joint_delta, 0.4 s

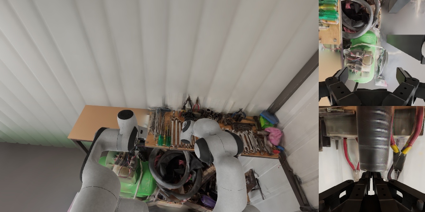R joints 17 43 -4 -103 -149 128 -61, 787 -143 127, 98 -19 -11, 18 98 -2, 5. L joints 1 -41 0 -154 -1 113 45, 327 249 304, 0 -1 -100, -100 -1 0, 85. Camera -63 76 1146, 66 5 -75, 8 -100 1

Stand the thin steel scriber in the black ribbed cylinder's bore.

R503500497501501501502495
